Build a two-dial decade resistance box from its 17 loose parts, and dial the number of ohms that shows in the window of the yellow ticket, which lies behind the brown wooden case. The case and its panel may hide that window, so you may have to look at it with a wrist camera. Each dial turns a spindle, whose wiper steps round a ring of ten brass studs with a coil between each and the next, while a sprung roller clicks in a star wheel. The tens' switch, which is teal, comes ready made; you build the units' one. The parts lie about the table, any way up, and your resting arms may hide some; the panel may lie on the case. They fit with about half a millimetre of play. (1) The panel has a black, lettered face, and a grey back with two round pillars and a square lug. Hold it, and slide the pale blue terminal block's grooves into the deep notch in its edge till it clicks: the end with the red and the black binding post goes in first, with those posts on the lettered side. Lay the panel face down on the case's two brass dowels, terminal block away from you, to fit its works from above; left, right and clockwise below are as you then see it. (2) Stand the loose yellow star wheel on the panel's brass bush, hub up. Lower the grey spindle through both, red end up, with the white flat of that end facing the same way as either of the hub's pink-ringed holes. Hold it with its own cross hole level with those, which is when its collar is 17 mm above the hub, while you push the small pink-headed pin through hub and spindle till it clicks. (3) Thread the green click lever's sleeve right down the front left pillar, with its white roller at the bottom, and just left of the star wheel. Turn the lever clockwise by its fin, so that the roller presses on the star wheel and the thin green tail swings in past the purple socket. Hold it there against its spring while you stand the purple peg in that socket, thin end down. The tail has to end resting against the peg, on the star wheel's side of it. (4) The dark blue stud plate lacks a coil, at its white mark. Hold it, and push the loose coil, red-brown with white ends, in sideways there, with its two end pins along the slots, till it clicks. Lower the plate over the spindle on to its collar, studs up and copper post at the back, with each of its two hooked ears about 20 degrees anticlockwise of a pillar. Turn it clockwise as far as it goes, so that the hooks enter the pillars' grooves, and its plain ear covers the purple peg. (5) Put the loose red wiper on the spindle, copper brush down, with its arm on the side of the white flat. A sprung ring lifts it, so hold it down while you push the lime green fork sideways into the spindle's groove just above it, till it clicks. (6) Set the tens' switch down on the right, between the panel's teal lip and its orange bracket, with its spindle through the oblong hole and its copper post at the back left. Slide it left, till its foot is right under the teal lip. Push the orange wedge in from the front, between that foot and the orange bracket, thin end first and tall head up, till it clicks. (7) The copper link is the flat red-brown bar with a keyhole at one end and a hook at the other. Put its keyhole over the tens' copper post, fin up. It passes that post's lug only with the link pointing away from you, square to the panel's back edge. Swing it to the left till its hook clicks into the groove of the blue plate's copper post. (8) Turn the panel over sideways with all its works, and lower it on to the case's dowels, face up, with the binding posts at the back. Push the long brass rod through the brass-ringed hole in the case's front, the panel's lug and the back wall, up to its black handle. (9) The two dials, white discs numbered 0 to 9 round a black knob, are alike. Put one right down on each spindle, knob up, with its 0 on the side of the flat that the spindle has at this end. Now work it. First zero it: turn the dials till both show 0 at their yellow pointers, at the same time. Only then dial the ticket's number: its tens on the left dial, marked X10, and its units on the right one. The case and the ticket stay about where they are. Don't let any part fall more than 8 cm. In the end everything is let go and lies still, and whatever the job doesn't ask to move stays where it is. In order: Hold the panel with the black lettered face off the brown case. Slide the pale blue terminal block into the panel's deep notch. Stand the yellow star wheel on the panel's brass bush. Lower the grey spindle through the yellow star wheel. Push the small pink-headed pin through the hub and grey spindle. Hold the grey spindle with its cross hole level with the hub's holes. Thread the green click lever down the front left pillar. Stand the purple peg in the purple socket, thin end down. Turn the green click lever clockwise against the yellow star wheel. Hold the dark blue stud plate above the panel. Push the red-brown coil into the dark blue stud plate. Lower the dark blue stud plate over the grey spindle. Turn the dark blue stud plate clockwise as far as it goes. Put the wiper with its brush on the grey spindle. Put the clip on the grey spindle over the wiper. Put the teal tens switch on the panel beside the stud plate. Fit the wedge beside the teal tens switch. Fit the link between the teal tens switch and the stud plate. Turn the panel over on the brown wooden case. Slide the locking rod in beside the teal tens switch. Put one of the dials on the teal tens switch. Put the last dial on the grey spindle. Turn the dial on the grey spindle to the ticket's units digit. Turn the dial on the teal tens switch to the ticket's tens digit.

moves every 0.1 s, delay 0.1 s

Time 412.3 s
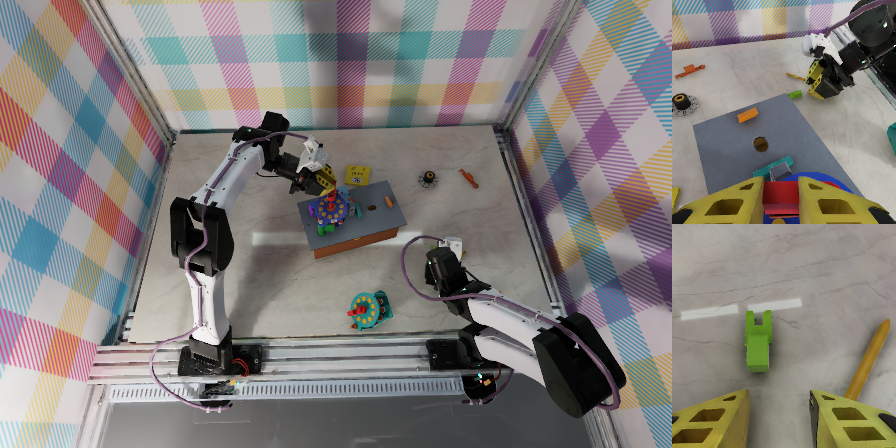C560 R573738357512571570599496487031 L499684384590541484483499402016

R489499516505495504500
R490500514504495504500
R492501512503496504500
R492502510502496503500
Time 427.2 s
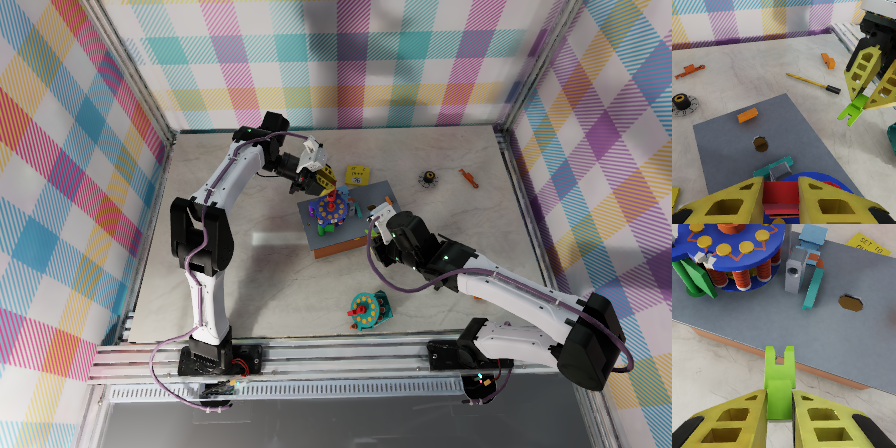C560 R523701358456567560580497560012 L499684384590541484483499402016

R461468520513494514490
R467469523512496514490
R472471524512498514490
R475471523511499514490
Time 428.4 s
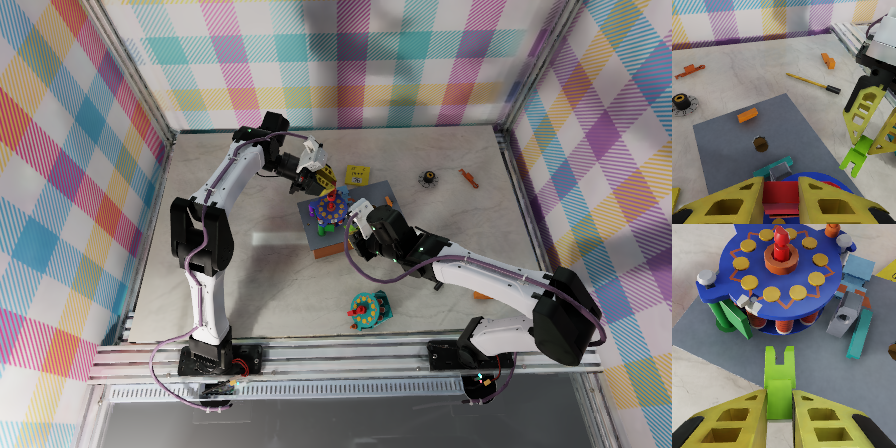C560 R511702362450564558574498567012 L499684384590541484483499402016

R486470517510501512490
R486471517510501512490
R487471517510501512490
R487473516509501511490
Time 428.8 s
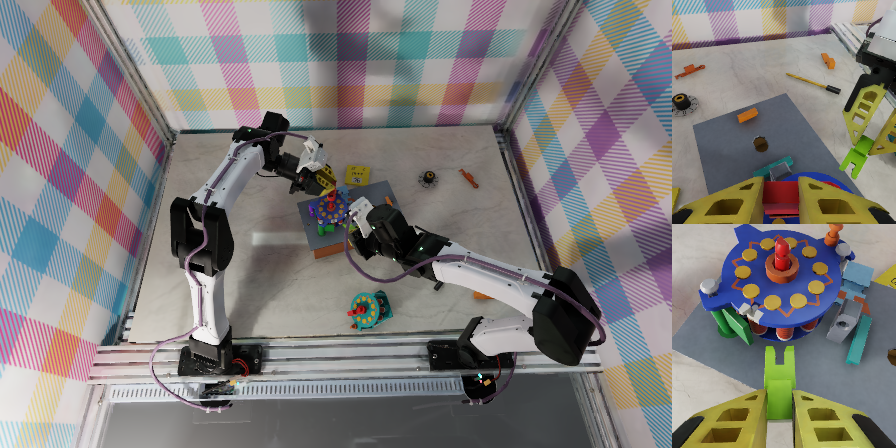C560 R510701363449563559575498567012 L499684384590541484483499402016

R489476513508501510490
R490479510507500509490
R492484507506500507490
R494488505505500505490
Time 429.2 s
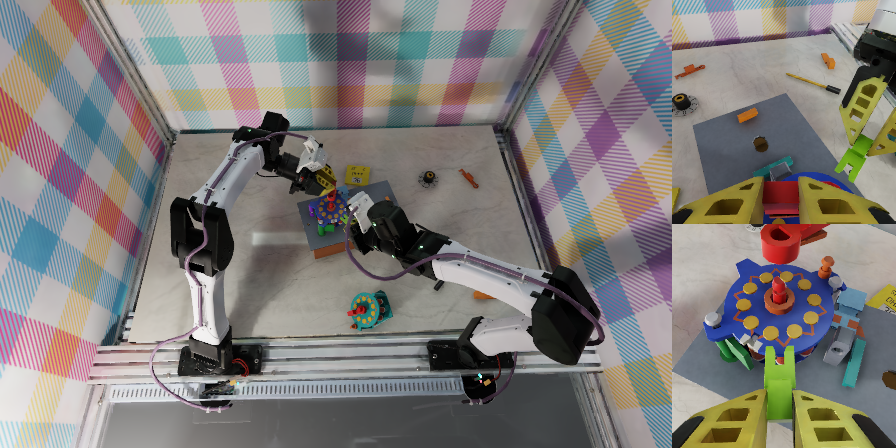C560 R509697366446557562575499566012 L499684384590541484483499402016

R496492503503500504490
R498496501
hold
R501502499
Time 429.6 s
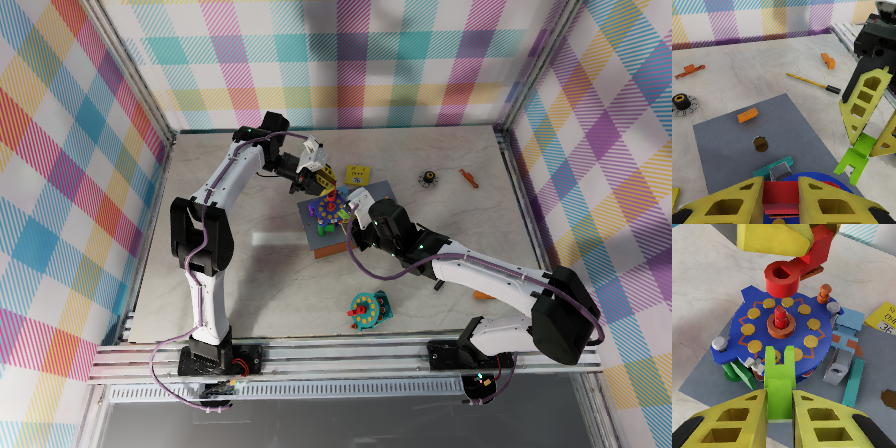C560 R507694367444552564575500566012 L499684384590541484483499402016

R501503499
R501503498
R502503499
R502503499
R502504499
R502503499
R502503499
R502503499 L499504500
R502503499 L499507501500499499490
R502503499 L499507501
R501503498 L499510499
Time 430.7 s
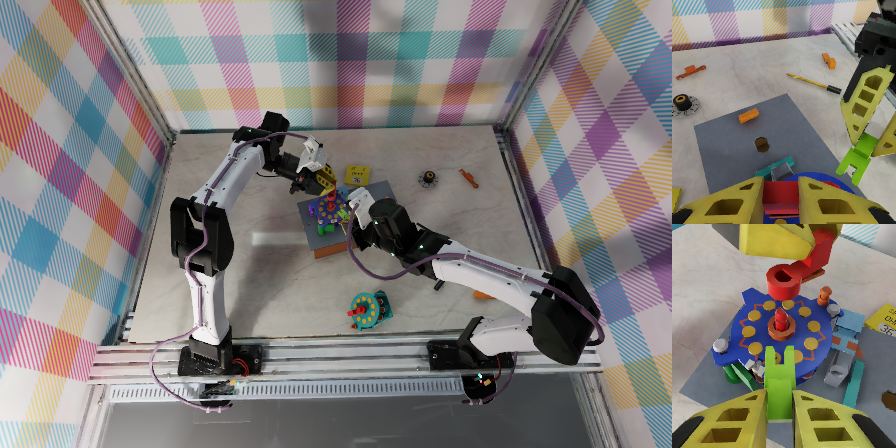C560 R507694367443552564575500566012 L499686384590540484482500402016

R501502499 L499509499500500499490
L499509498
L499508498500500498490
L500509497
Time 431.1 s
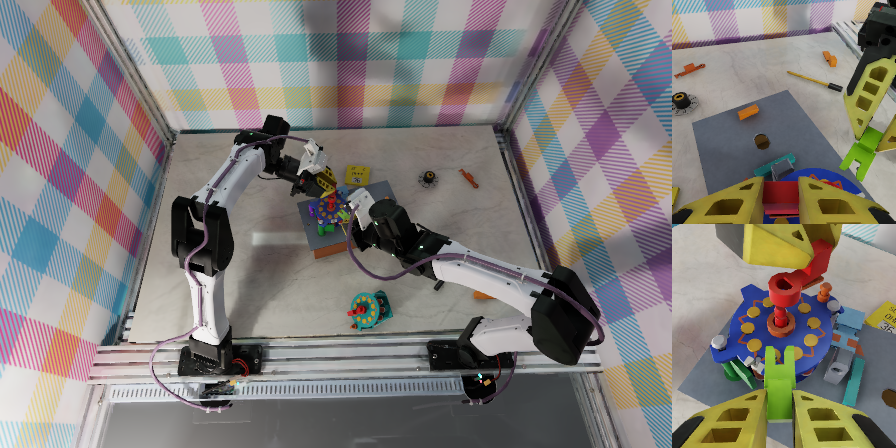C560 R507695367444553564575500566012 L499687384590540484482500402016

L499507497
L499503498
hold
L499500498
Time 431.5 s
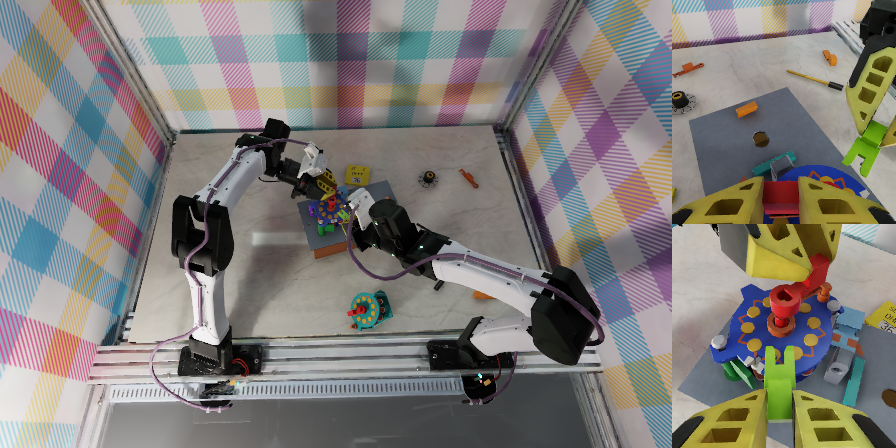C560 R507695367444553564575500566012 L500689384591539484482500402016

L499500497
L499500497
L499500497
L498499498
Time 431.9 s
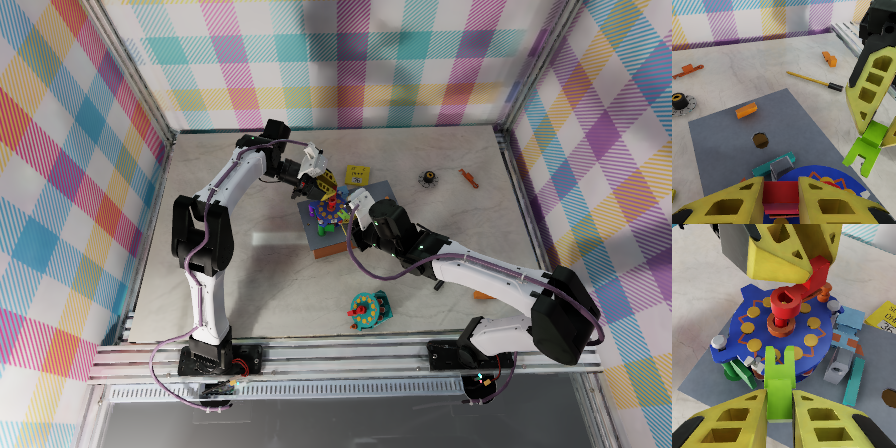C560 R507695367444553564575500566012 L500690384591538483482500402016

L498499498
L498499499
L498499499
L498499500
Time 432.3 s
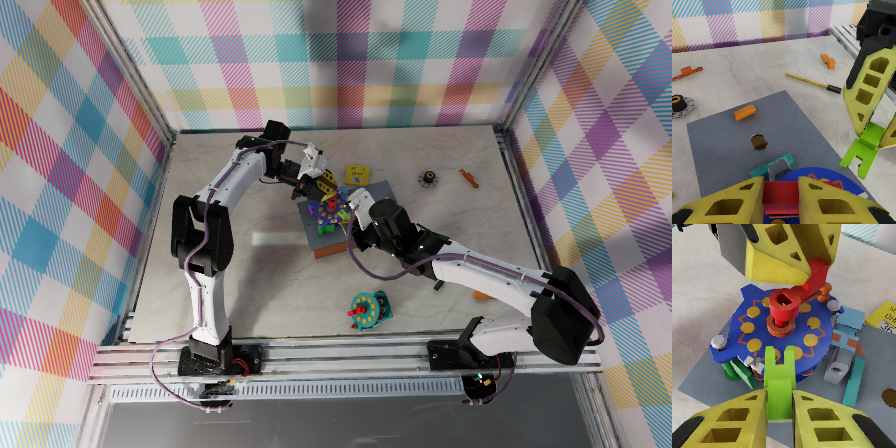C560 R507695367444553564575500566012 L500690383591537483482500402016

hold
hold
hold
hold
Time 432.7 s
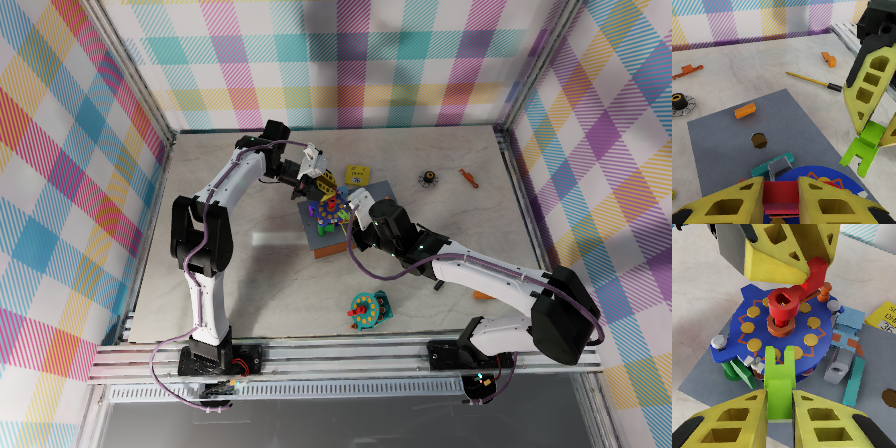C560 R507695367444553564575500566012 L500690383591538483482500402016

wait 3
L498498501
L497498501500499500490
L497499501
hold
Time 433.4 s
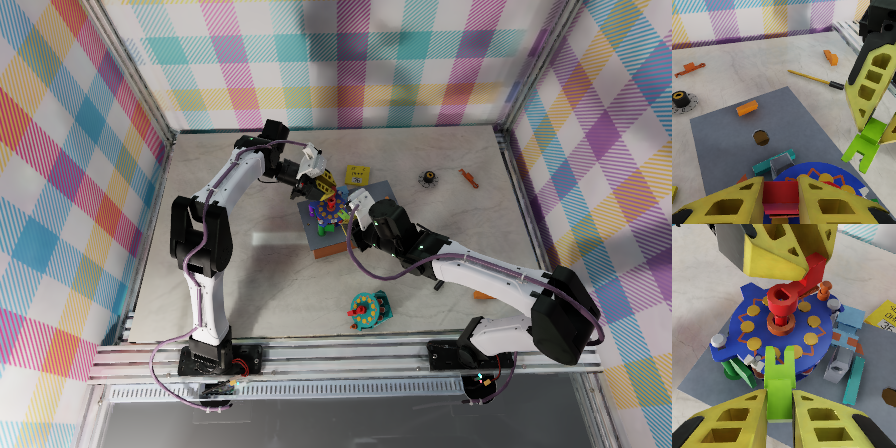C560 R507695367444553563575500566012 L499690384591539484483501401016

L500501499
L501503499
L501505499
L501505499
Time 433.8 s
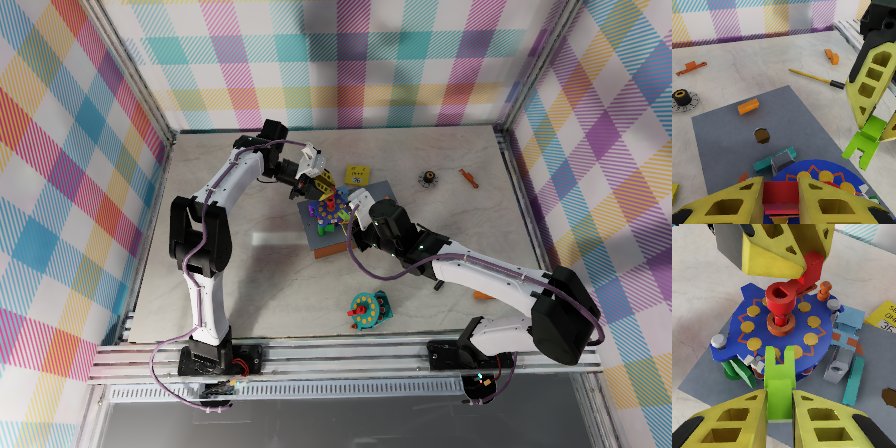C560 R507695367444553563575500566012 L499690384591539485483500401016

L501504499
L501502500
hold
hold
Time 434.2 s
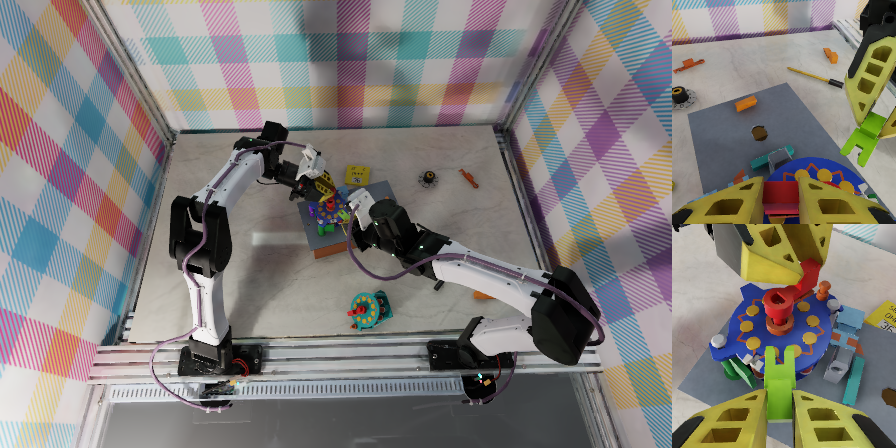C560 R507695367444553563575500566012 L498691383591539484483499401016

L501503500
L501506500
L501507500
L501507501
L501507501
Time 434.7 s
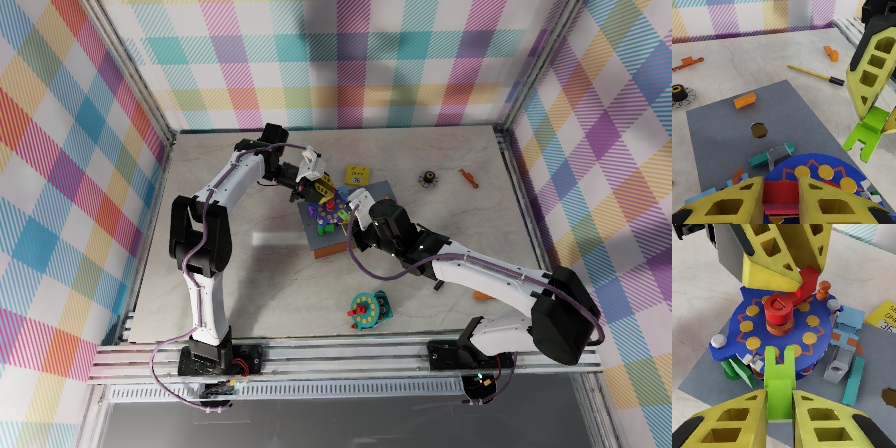C560 R507695367444553563575500566012 L498693383591539484483500401016

L501508500
L501508500
L501507500
L501505501
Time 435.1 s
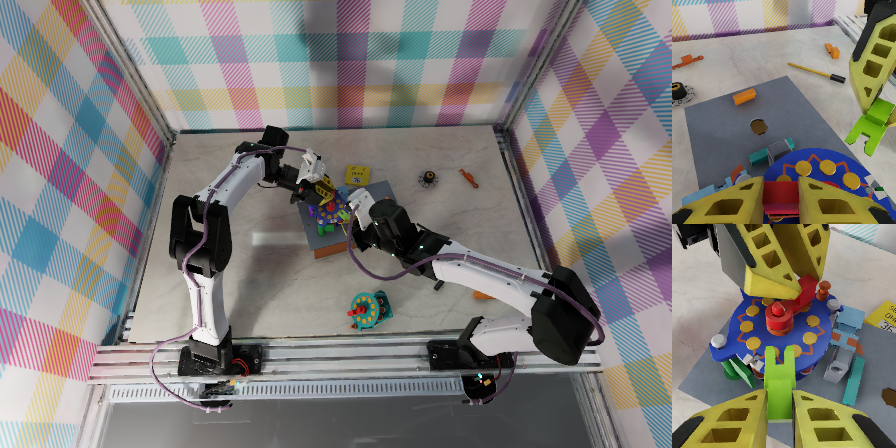C560 R507695367444553563575500566012 L498694383591539485483500401016

L501504501
L501503500
L501503500
L501503500
L501503500
L501503500
L501503500
L501502500
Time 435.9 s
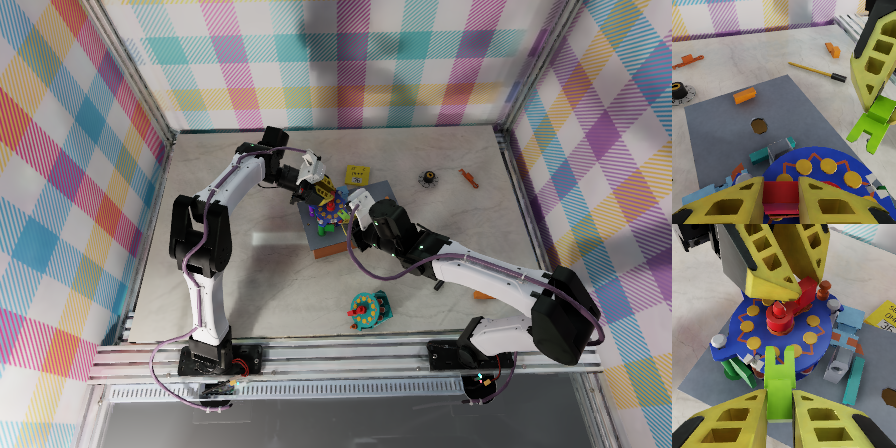C560 R507695367444553563575500566012 L498695383591539485483501401016

L501502500
L501502500
L501502500
L500502500
L500502500
L501502500
R498502502 L500502500
R496503504499499500490 L500502500
R494504507 L500502500
R491505509 L500502500
R490504508 L500502500
R489501509 L500502500
R488496511 L500502500
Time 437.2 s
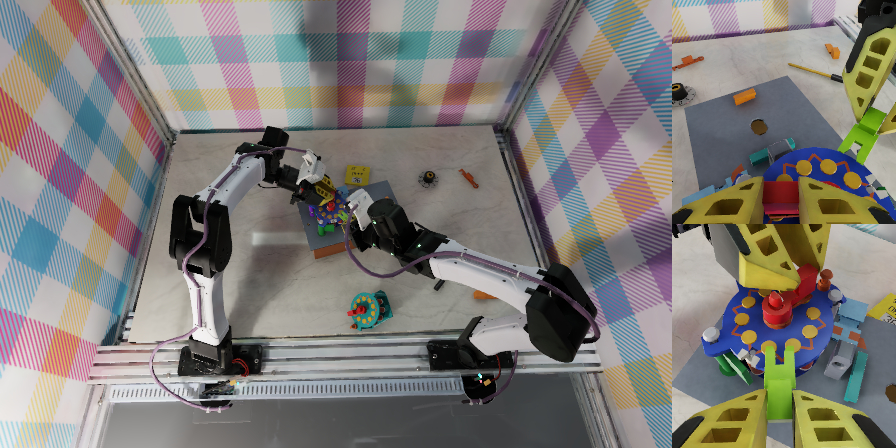C560 R507698367444555562575501566012 L499695383591539485483501401016

R487494512 L500502500
R486492513502499502490 L500502500
R486490513503499503490
R486489513503499503490
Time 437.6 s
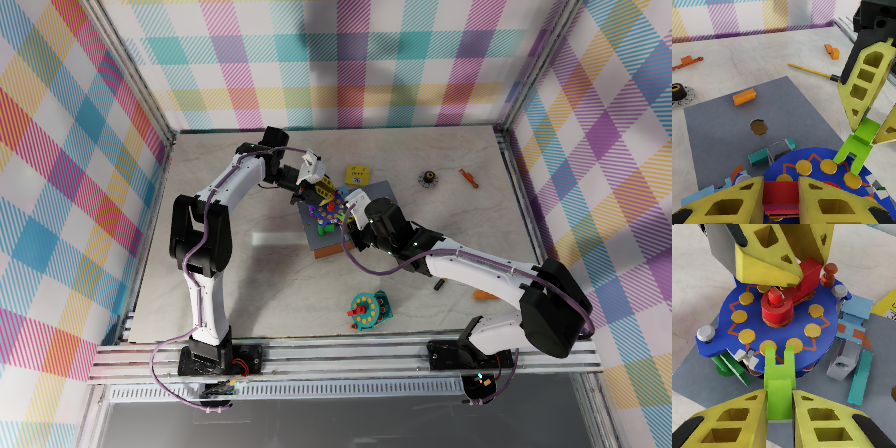C560 R506699369445557561575501566012 L499695383591538485483500401016

R488490511503499503490
R488489510503499503490
R489489509503499503490
R489489509503499503490
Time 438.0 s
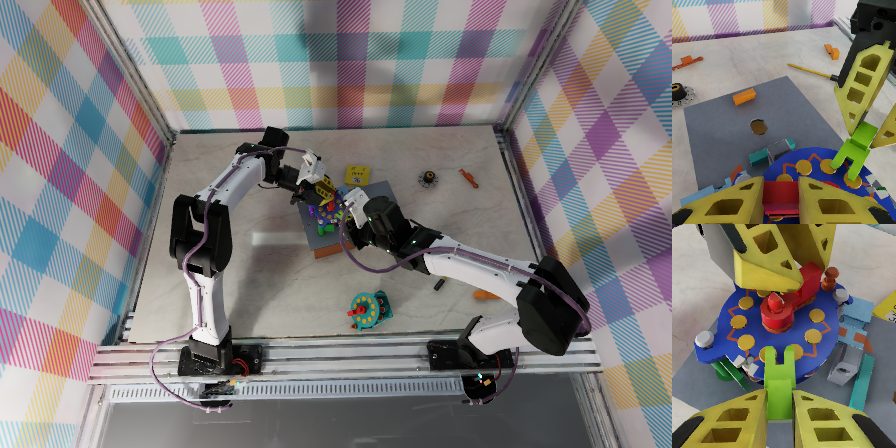C560 R506699369445557561575501567012 L499695383591538484483500401016

R490490509503499503490
R490490509503500502490
R491491508503500502490
R494493505503500502490
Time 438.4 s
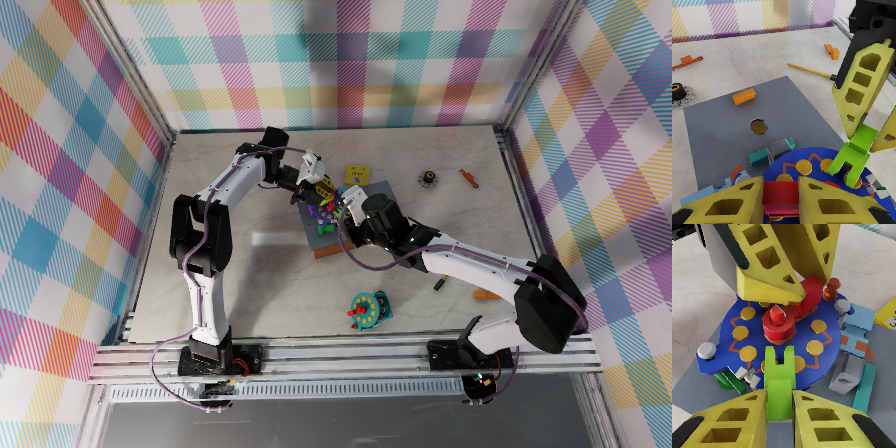C560 R504698371444556561574502567012 L499695383591538484483500401016

R497496502
R499498501
hold
hold
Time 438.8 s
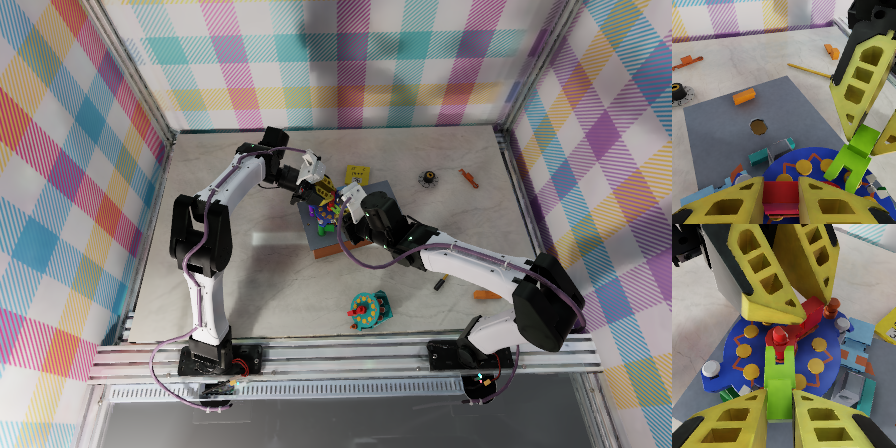C560 R503696372443553562574502567012 L499695383591538484483500401016

hold
R500502499
R500502499
hold
R501502500
R501502500
hold
R500502500
R500503501
R499503502
R499502503501500500490
R498501504
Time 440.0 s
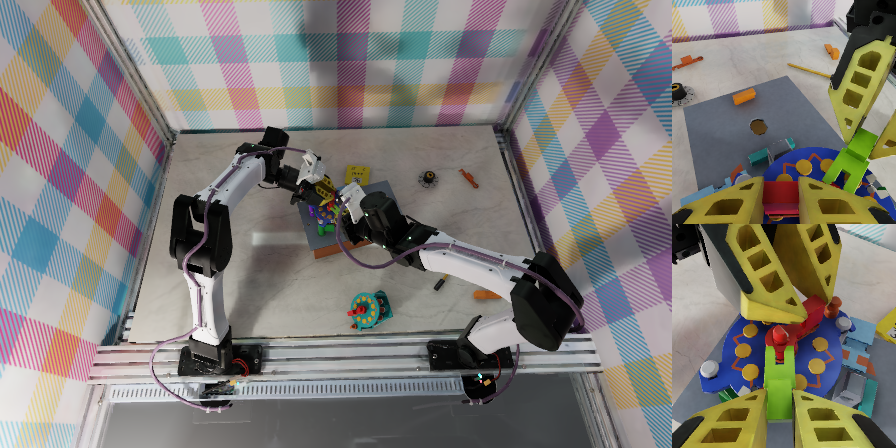C560 R503697372443554562574501567012 L499695383591538484483500401016

R497500504
R497500504
R497500503
R497500502
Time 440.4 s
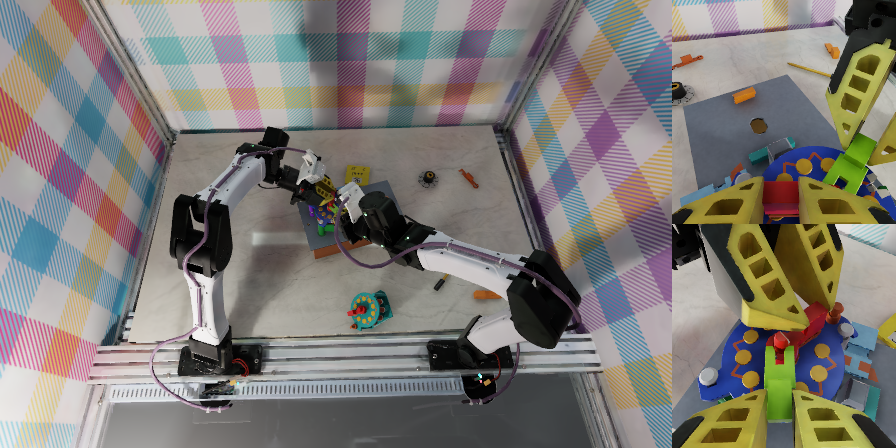C560 R502697373442553563574501567012 L499695384591539484483500401016

R498500502
hold
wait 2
R501500500
R503499500
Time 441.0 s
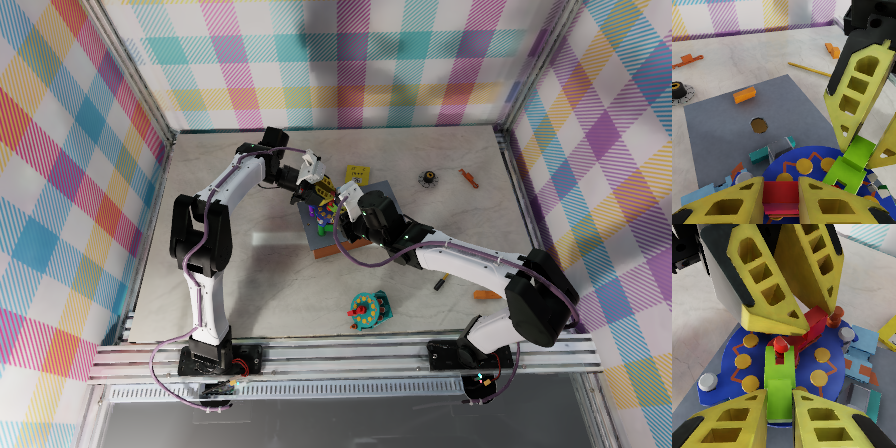C560 R501697373442552563574501567012 L498695384591539485483500401016

R502500500
R501499500
R500500502
R499500503
R499500502
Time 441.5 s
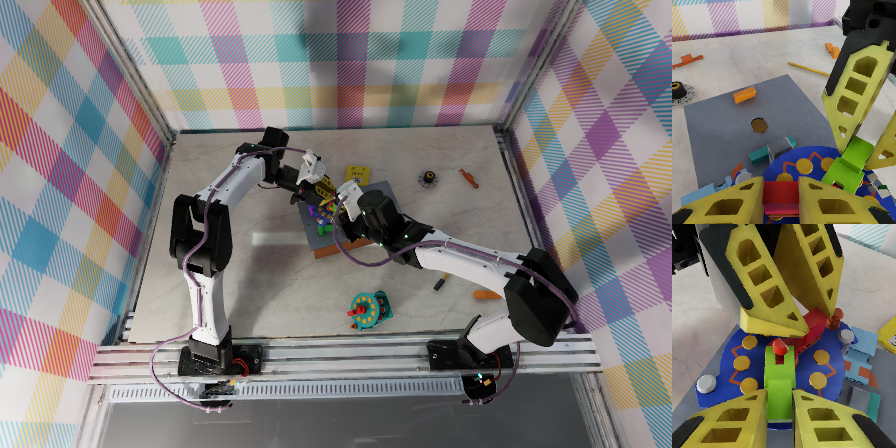C560 R501697374443552563574501567012 L498695384591539485483500401016

hold
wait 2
R500500501
R498501501500500501490
R498500503
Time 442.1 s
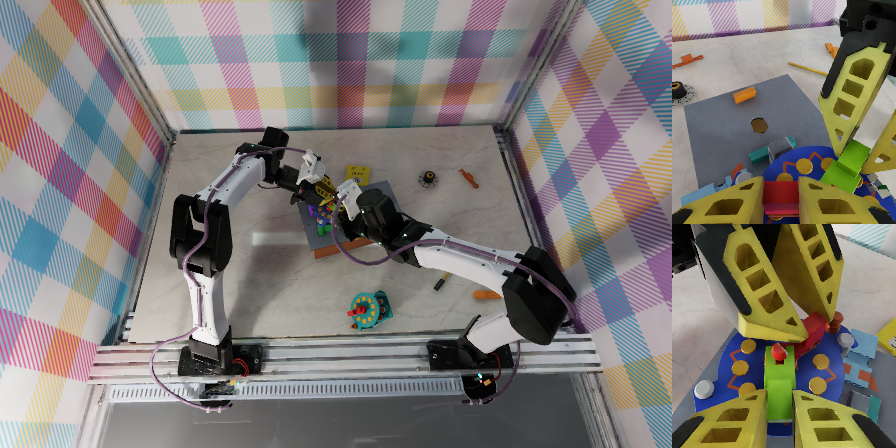C560 R501697374443552563574501567012 L498695384591539485483500401016

R497500503
R497499503
R497499503
R498499502
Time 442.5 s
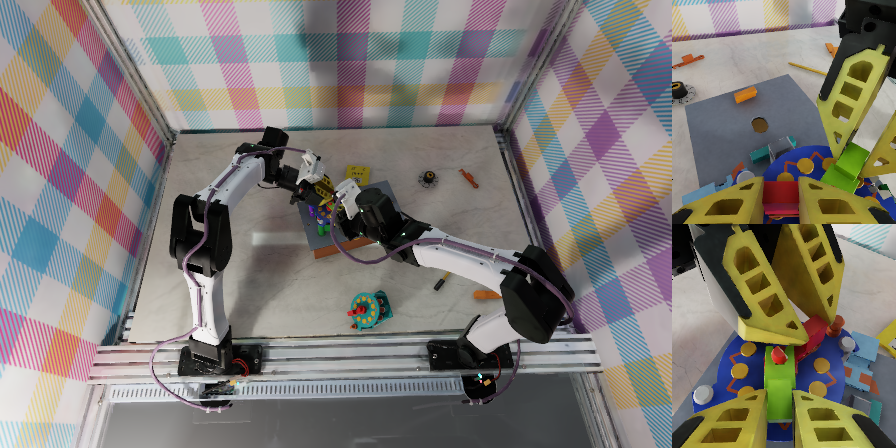C560 R500697375443552563574501567012 L498695384591538485483500401016

R498499502
R499499502
R499499502
hold
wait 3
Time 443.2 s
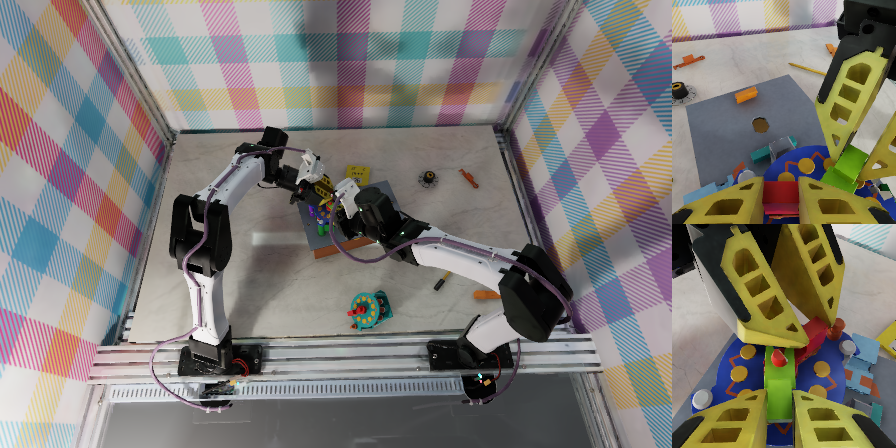C560 R500697375443552563574501567012 L498695384591538485484500401016

hold
R500501500
R501501499500500500490
R501502499500500500514 L500500500500500500514
R501502499500500500511 L500500500500500500505
R501502499500500500509
R501502498 L500500501500500500495
R501501497 L500499501
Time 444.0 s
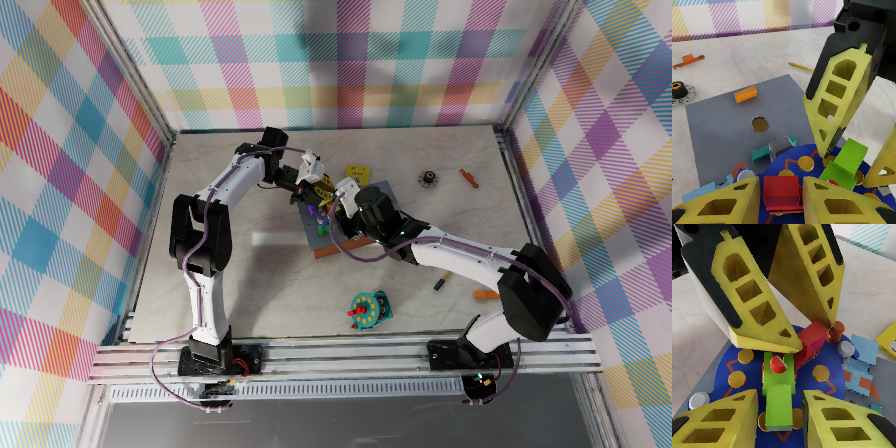C560 R500697376443552563574501567022 L498695384591538485484500401021

R501502497
R501502497
R501502497
R501502497
R502500494 L497498501
R504498491499499499500 L493497502
R508493488 L488494503
R512487485 L483491503
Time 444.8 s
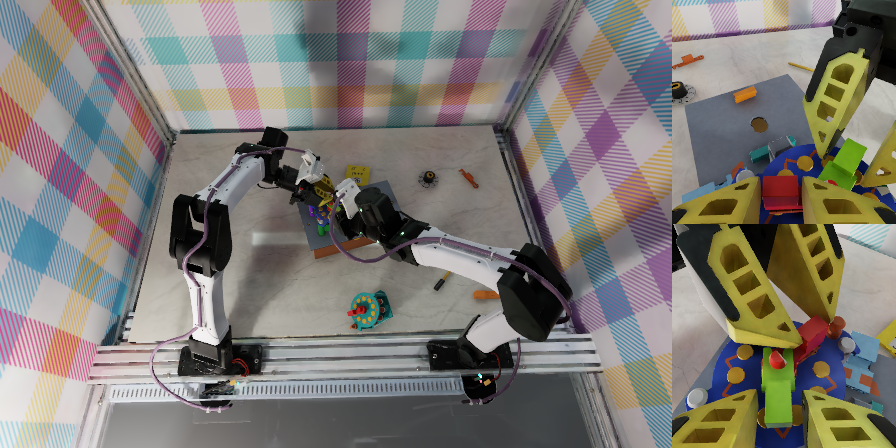C560 R500698376443552563574501567022 L498695384591538485483500401020

R516487478499499498500 L476489504
R517491473498498495500 L472487503500499499500
R512505470495495490515 L466483498500494499500
R506517470494492485515 L462480493499490498500
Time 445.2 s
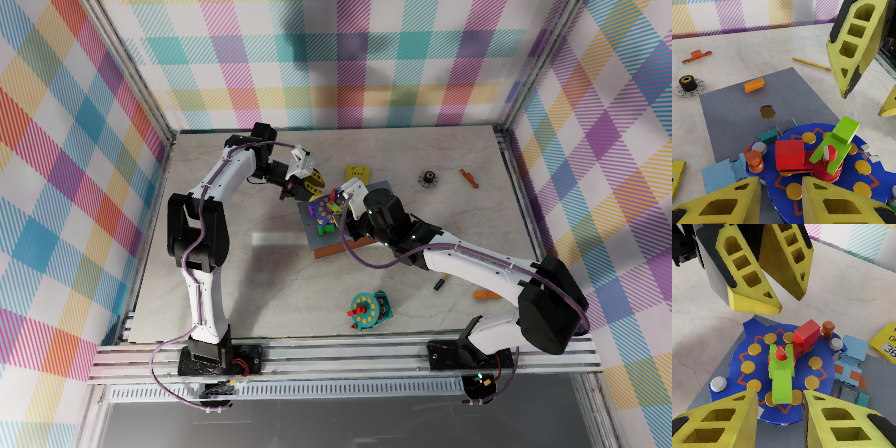C560 R503691371441550563573501568026 L491693386591540487486501401020

R504524474493492483508 L465478489500489498500
R503525474493490480516 L465469485503486497500
R501524474494489479516 L465465484505484497500
R499519478495490482509 L471470487505485497500
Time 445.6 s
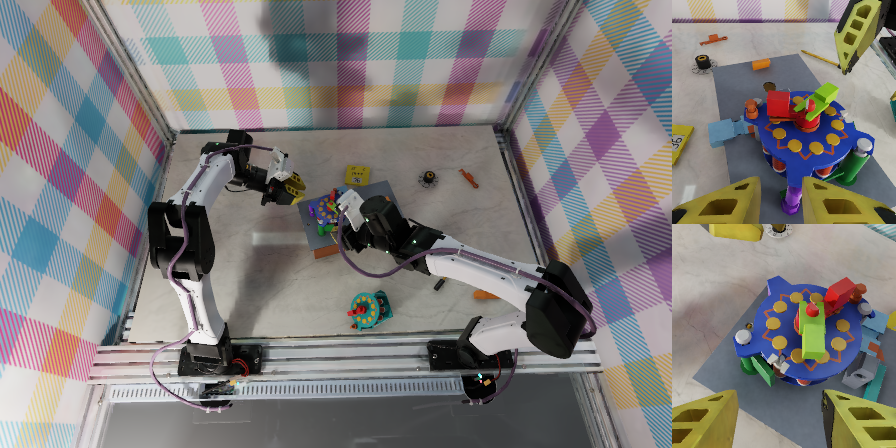C560 R503696364443560556568495574048 L479692383592540497498496400020

R499520477495488481517 L470474488505484496500
R501523476495487479517 L469481486505482496500
R502518479495489482509 L475485488504485497500
R503518476495488480516 L476483488505485497500
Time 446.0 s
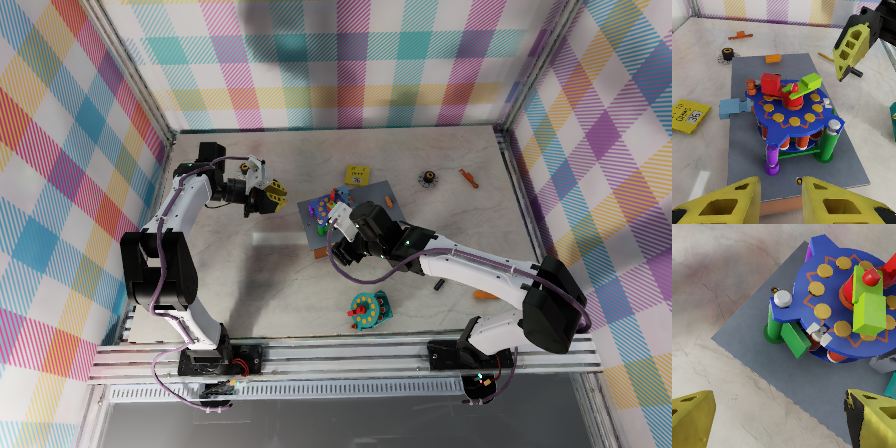C560 R502701358447570548558489581068 L468689376591539513516495401020

R505519473494487479516 L478483489507485496500
R505521468494484476524 L476490483505484496500
R509523466494483474517 L477489484506485496500
R513522465493482473509 L482489488507487497500
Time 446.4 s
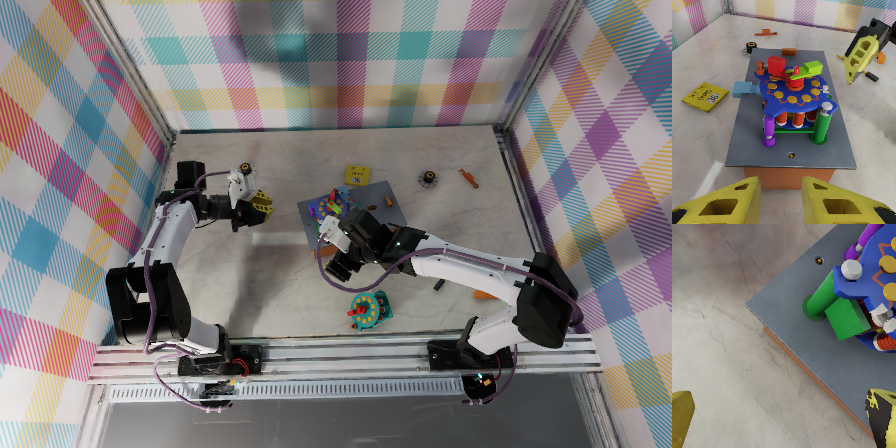C560 R500706351452579539544483588095 L461689370589537527531495405020

R516520466493482473500 L485491490506489497500
R519518466494482473500 L488493491506490497500
R521517465493481473500 L489493492506491498500
R524515465493481473500 L491492493506492498500
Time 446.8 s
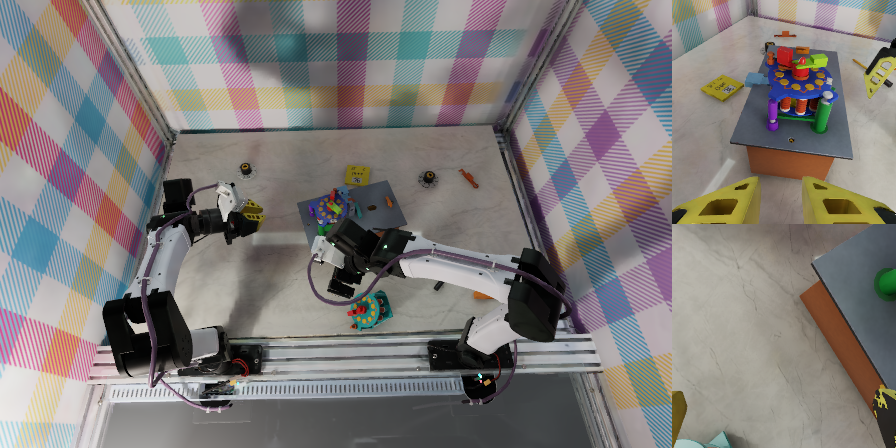C560 R501711342463589528524481595100 L457690366586535538542495409020

R526513466493481473500 L492491495506493498500
R528511466493480473500 L494491498506495499500
R530509466493480472500 L496490500506497499500
R531507468493480473500 L498490501506499500500
